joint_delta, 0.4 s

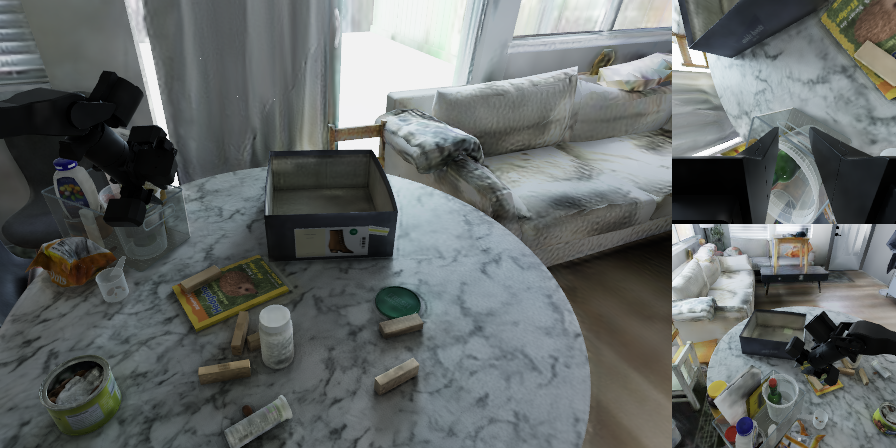R joints 16 118 107 -45 1 78, 511 142 168, 55 14 -83, -72 -43 -55, 28. Camera 136 -510 565, 69 46 -56, 57 -82 2

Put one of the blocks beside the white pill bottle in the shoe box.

R454554555427525251501
